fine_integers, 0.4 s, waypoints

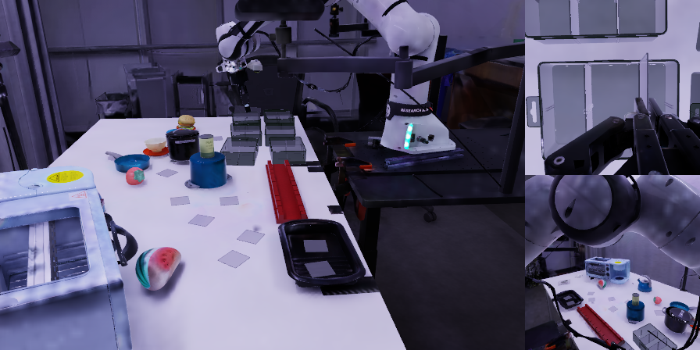R 478 -489 87, -25 1 -97, -5 100 2, 7. Camera 500 1313 534, -4 -92 -38, -100 5 0
47836,-48921,8723,733,-28848,-217,738

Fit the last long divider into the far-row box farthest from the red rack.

48598,-49757,7723,806,-27772,147,14
